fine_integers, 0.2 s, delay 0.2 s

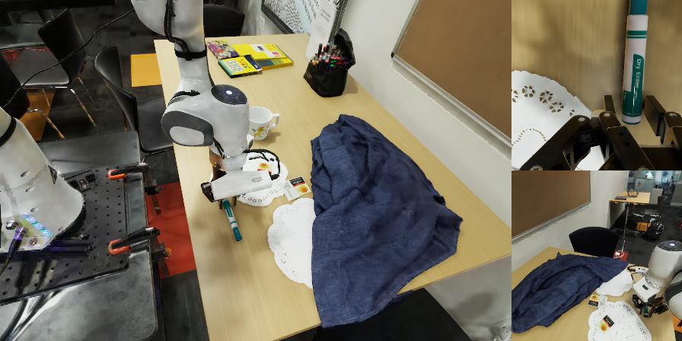R 405 -24 15, -1 -3 -100, -100 -1 1, 36. Camera 274 -465 654, 29 62 -73, 94 -34 8
40543,-2357,1514,22141,-21875,240,3632

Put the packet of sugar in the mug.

41074,-2623,1538,22121,-21983,433,3700
